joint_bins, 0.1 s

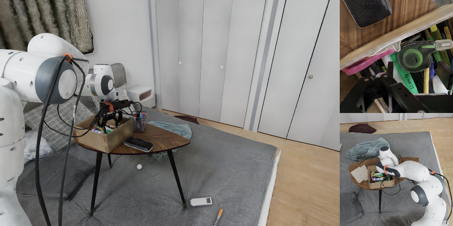R joints -14 18 35 -107 -11 119 -37, 579 183 79, -2 -1 -100, -89 46 1, 65. Camera -84 -475 567, 83 38 -41, 42 -91 -1

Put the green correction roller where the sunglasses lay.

128 129 128 127 128 129 128 187
